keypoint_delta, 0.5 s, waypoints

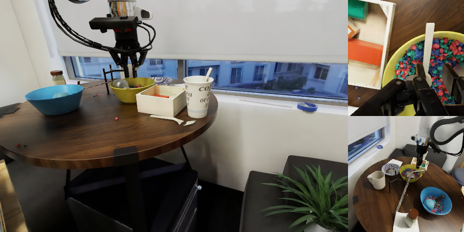R -156 136 654, 0 100 0, -97 0 24, 27. Camera 246, -1 42 91, 100 2 0

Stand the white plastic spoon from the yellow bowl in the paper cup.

R496547476514495540505496540
